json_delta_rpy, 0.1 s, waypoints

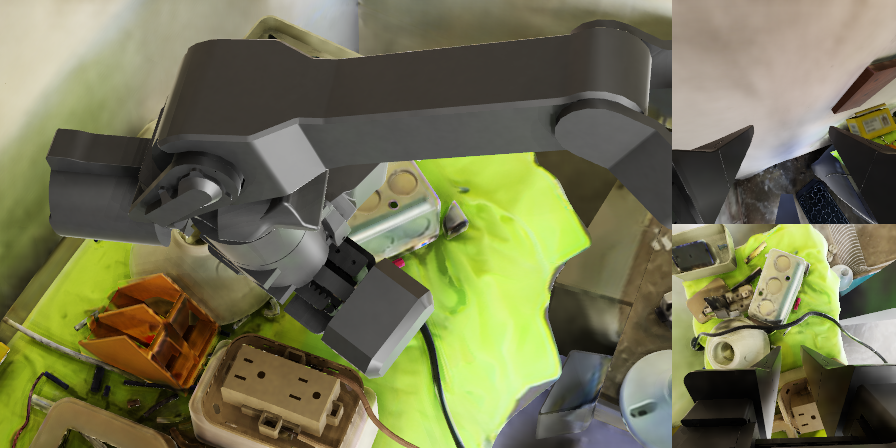R 342 -212 76, 11 -31 -95, -99 -13 -7, 22. L 347 405 292, 78 2 -62, 1 -100 -2, 86. Camera 9 51 806, 40 -35 -84, -68 -74 -2

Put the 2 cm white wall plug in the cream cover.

{"right": {"position": {"x": 6.4, "y": -15.3, "z": -44.9}, "rotation": {"roll": 0.3, "pitch": 0.0, "yaw": -0.1}, "grip": 0.27}, "left": {"position": {"x": 0.0, "y": 0.2, "z": 0.6}, "rotation": {"roll": 0.0, "pitch": -0.1, "yaw": 0.0}}}
